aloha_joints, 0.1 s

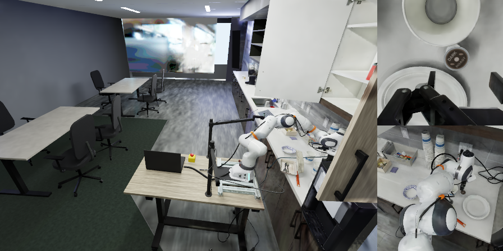R joints 41 48 -43 -86 32 122 79, 707 87 136, 2 -7 -100, 100 3 1, 72. Camera -340 -1300 1191, -13 88 -46, 99 15 0
[0.718, 0.844, -0.753, -1.502, 0.555, 2.132, 1.386, 0.81]

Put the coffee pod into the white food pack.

[0.672, 0.882, -0.734, -1.435, 0.566, 2.094, 1.377, 0.82]
